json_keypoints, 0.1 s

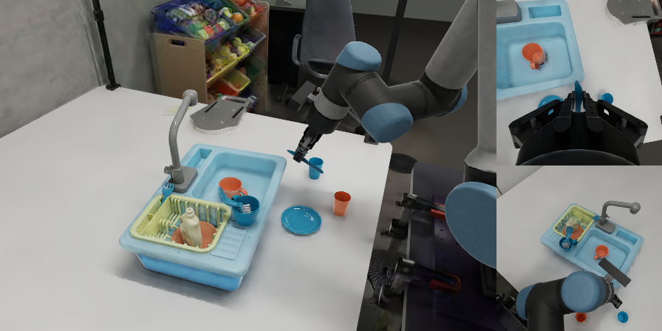R 451 -197 139, 36 -11 -93, -11 -99 8, 16. Camera 282 541 642, 31 -75 -59, -92 -39 0
{"arm": {"points": [408.1, -183.3, 250.2, 453.0, -179.3, 137.5, 449.0, -214.7, 140.3]}}

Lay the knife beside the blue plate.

{"arm": {"points": [376.5, -190.6, 243.0, 418.7, -192.1, 130.2, 416.9, -212.0, 131.6]}}
